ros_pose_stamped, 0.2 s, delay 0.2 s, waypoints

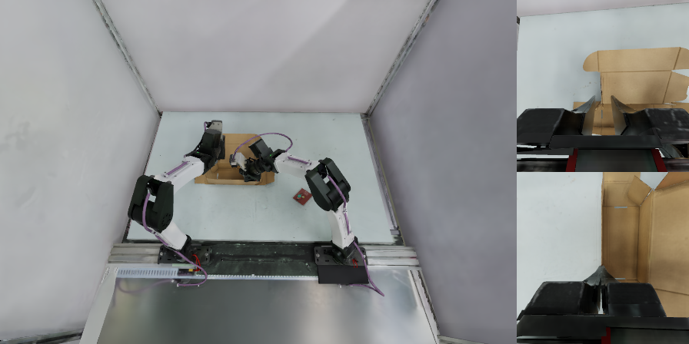R 319 75 54, 0 71 -71, 100 -1 -1, 1. L 427 201 129, 80 2 -59, -1 -100 -5, 31. Camera -179 2 985, 50 2 -87, 1 -100 -1
right_pose: {position: {x: 0.3195, y: 0.0748, z: 0.0544}, orientation: {x: -0.659, y: -0.647, z: -0.268, w: 0.274}}
right_gripper: {position: 0.0013}
left_pose: {position: {x: 0.4266, y: 0.2010, z: 0.1295}, orientation: {x: -0.892, y: 0.017, z: -0.451, w: 0.022}}
left_gripper: {position: 0.0314}

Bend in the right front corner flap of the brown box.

right_pose: {position: {x: 0.3251, y: 0.0685, z: 0.0548}, orientation: {x: -0.668, y: -0.643, z: -0.267, w: 0.263}}
right_gripper: {position: 0.0000}
left_pose: {position: {x: 0.4465, y: 0.2604, z: 0.1298}, orientation: {x: -0.950, y: -0.023, z: -0.298, w: -0.094}}
left_gripper: {position: 0.0106}
